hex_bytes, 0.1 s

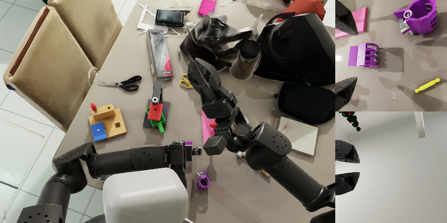R 80 618 426, -53 -64 55, 69 -71 -16, 17. L 89 1117 348, 19 91 37, -98 18 5, 82. Camera 1164, 1 91 42, 100 -1 0

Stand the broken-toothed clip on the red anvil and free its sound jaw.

800800800800800800D2B81380086E7F18027FE32B
